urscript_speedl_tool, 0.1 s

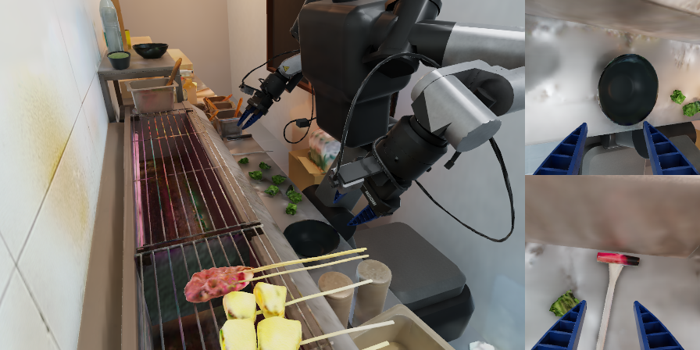R -85 457 1260, -65 68 -33, -44 1 90, 42. L 169 386 557, -41 86 30, -39 -46 80, 51. Camera 583, 0 48 88, 100 1 0

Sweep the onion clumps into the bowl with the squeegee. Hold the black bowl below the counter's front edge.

speedl(in_tool([-0.142, -0.016, 0.092, -0.29, 0.10, 0.20]), a=5) # right
rq_move(169) # right
speedl(in_tool([-0.107, -0.070, 0.220, 0.11, -0.08, -0.72]), a=5) # left
rq_move(156) # left
